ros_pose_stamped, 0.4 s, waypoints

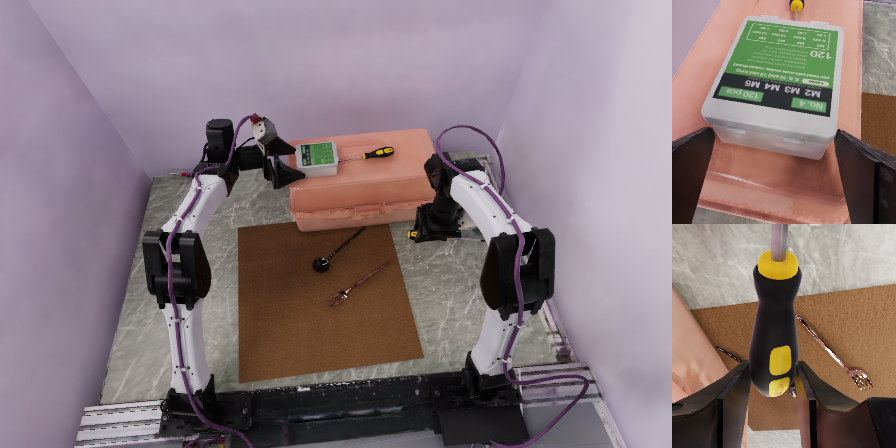R 365 -237 129, 3 -2 -100, -99 12 -3, 31. L 541 69 244, 22 -97 -13, -98 -22 -1, 85. Camera -117 5 946, 55 -3 -84, -8 -100 -2
right_pose: {position: {x: 0.3652, y: -0.2366, z: 0.1295}, orientation: {x: -0.663, y: 0.749, z: -0.016, w: 0.003}}
right_gripper: {position: 0.0312}
left_pose: {position: {x: 0.5415, y: 0.0695, z: 0.2440}, orientation: {x: 0.586, y: -0.472, z: 0.516, w: 0.410}}
left_gripper: {position: 0.0847}

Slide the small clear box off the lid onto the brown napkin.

right_pose: {position: {x: 0.3784, y: -0.2638, z: 0.0888}, orientation: {x: -0.644, y: 0.765, z: -0.005, w: 0.005}}
right_gripper: {position: 0.0003}
left_pose: {position: {x: 0.5437, y: 0.0658, z: 0.2366}, orientation: {x: 0.585, y: -0.479, z: 0.505, w: 0.417}}
left_gripper: {position: 0.0849}
